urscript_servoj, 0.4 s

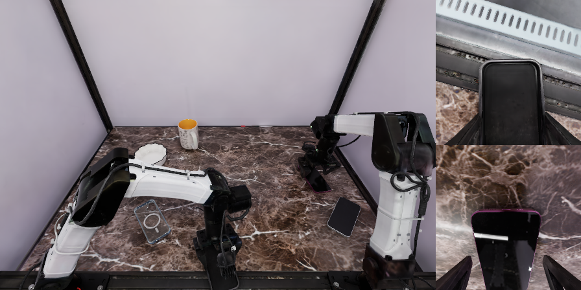R joints 6 119 88 -58 0 -7, 392 -385 22, 1 0 -100, 16 -99 0, 94. L joints -70 128 96 -63 27 93, 64 -1 19, -47 -7 -88, -28 96 7, 75. Camera -175 -1 654, 76 0 -65, 0 -100 0
servoj([0.0971, 2.0803, 1.5329, -1.0086, 0.0069, -0.1264]) # right
rq_move(0) # right
servoj([-1.2253, 2.2322, 1.6670, -1.1011, 0.4693, 1.6291]) # left
rq_move(51) # left

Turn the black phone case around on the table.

servoj([0.0968, 2.0779, 1.5022, -1.0042, 0.0060, -0.1203]) # right
servoj([-1.1999, 2.0862, 1.5819, -0.7642, 0.3728, 0.8453]) # left
rq_move(81) # left
